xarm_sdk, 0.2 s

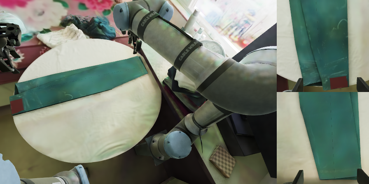R 582 -281 266, -1 0 -100, 100 -3 -1, 87. L 569 271 264, 0 0 -100, -100 3 0, 87. Camera 87 -12 749, 37 -34 -86, -37 -91 20
right.set_servo_cartesian([581.9, -281.4, 265.7, -179.6, 0.2, 88.4])
right.set_gripper_position(845)
left.set_servo_cartesian([569.2, 270.9, 264.3, 179.9, -0.2, -91.5])
left.set_gripper_position(846)

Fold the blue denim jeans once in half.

right.set_servo_cartesian([581.7, -281.0, 265.7, -179.6, 0.3, 88.2])
right.set_gripper_position(846)
left.set_servo_cartesian([568.3, 272.2, 266.9, 180.2, -0.1, -91.3])
left.set_gripper_position(850)
